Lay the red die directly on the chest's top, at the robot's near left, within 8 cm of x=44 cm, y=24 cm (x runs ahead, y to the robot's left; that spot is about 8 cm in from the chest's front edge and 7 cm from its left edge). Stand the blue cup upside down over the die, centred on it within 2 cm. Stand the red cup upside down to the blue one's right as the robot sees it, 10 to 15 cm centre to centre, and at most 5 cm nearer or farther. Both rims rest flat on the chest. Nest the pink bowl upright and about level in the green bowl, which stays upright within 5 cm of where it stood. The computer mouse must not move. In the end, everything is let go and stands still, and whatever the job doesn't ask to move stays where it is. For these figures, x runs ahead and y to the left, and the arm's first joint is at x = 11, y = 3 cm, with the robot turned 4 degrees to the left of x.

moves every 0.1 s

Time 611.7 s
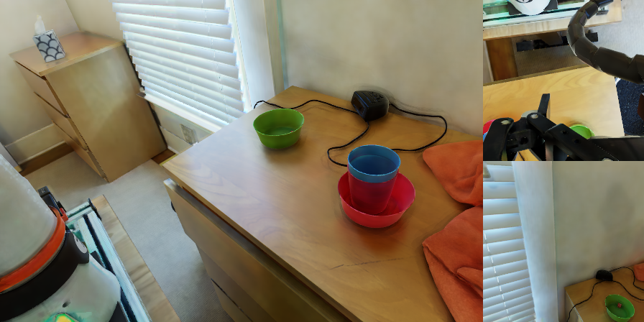C537 R453503379482596478449510586088e396442298

R508512504500502499500
R516524509501505498500
R518525509501505497500
R523531511501507497500
R526534511501509496500
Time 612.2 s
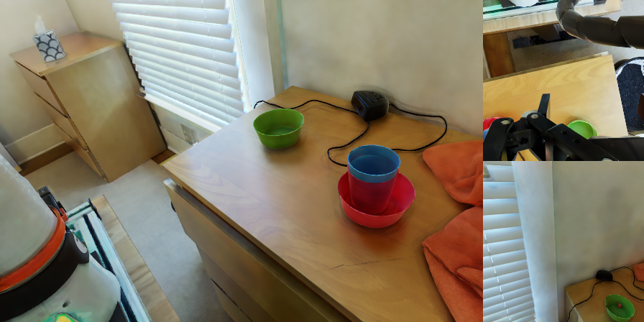C537 R458510382482596480453509588088e398441300

R529537513501511495500
R524530509501509495500
R524530509500509494493
R526531510501510493493
R528535512501512493494
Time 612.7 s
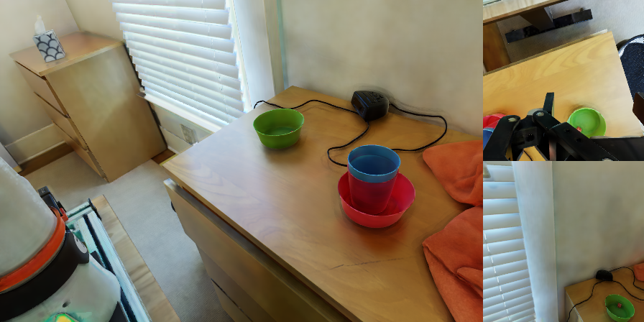C537 R466522387485598485464509593081e402440304

R523529509500509494500
R524531509500510494495
R527532510501511493495
R530536512501513492500
R524529508501510494500
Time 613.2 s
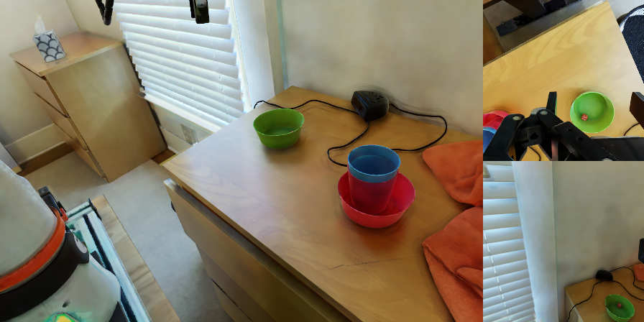C537 R474534391489599489476508597076e406439309

R524530509500510494500
R526532510501511494500
R529535512501513493500
R524529509501510494500
R525531510501511494493
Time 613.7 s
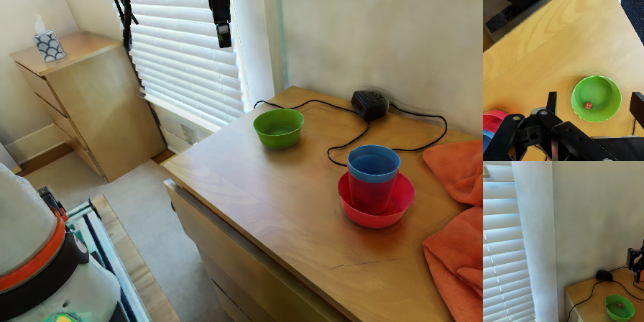C537 R482546396494599492489507599076e413439314

R526532511501511493493
R529536513501513493494
R523529510501510494500
R524531511501510495500
R526532511501511494500
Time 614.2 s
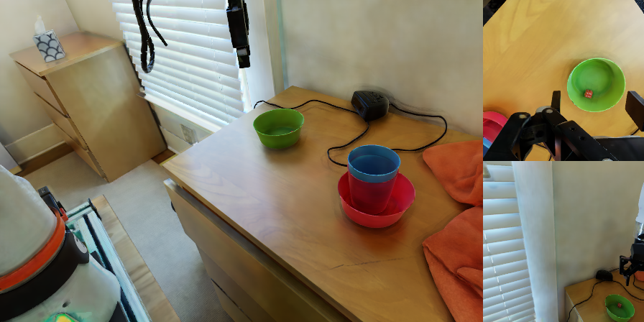C537 R490557400499600495502505600069e421439320

R529536513501512494500
R524530511501509495500
R524531513501509496500
R526531514501509495500
R528530516502509495500
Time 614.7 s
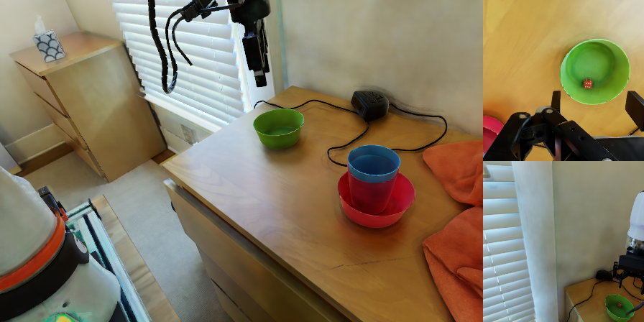C537 R498569403505600496514504599069e431442326

R526528515502508496500
R524525514502507497500
R522520512501506498500
R520516511501505498500
R518513509501504498500
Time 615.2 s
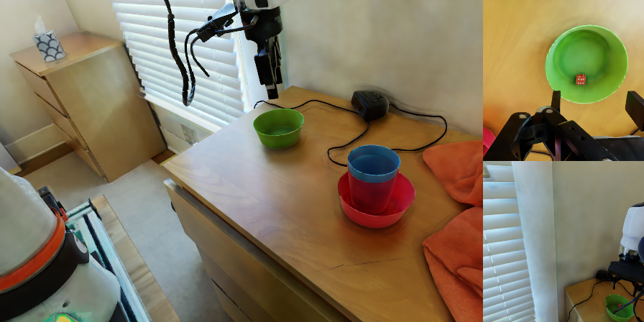C537 R504578406507600497521502598069e440445330

R516510508501504498500
R515508506500503498500
R514507506500503498500
R513507506500503498500
R513508506501503498500
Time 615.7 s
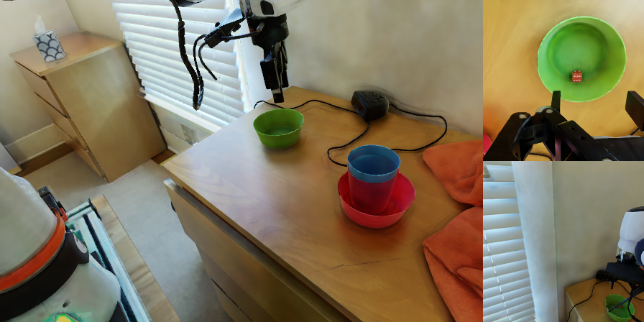C537 R506581408508600497524501597069e444447332

R511506505500502498500
R509504504
R507501504
R506499504
R506499503
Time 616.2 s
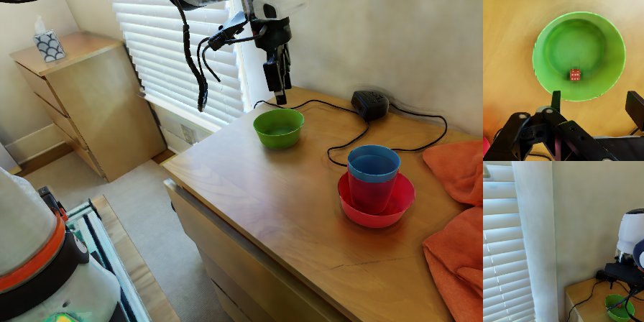C537 R508583408509600497525501597069e445448333

R505499503
R503500502
hold
hold
hold
